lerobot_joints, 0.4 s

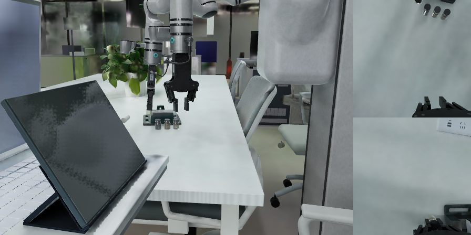R joints 80 106 -122 -41 -115 -82 211, 417 -61 81, 7 2 -100, 20 -98 -1, 18. L joints -63 -78 133 98 100 88 -187, 292 153 125, 0 0 -100, -90 -43 0, 25. Camera 207 1005 283, 11 -97 -22, -99 -11 0
{"right_j1.pos": 80.1, "right_j2.pos": 105.8, "right_j3.pos": -122.2, "right_j4.pos": -40.8, "right_j5.pos": -114.7, "right_j6.pos": -82.1, "right_j7.pos": 211.1, "right_grip.pos": 29, "left_j1.pos": -62.9, "left_j2.pos": -77.8, "left_j3.pos": 132.6, "left_j4.pos": 98.0, "left_j5.pos": 99.8, "left_j6.pos": 88.5, "left_j7.pos": -186.6, "left_grip.pos": 39}

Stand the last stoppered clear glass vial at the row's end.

{"right_j1.pos": 79.9, "right_j2.pos": 109.4, "right_j3.pos": -123.2, "right_j4.pos": -35.3, "right_j5.pos": -115.9, "right_j6.pos": -78.0, "right_j7.pos": 208.9, "right_grip.pos": 13, "left_j1.pos": -62.9, "left_j2.pos": -77.8, "left_j3.pos": 132.6, "left_j4.pos": 98.0, "left_j5.pos": 99.8, "left_j6.pos": 88.5, "left_j7.pos": -186.6, "left_grip.pos": 40}
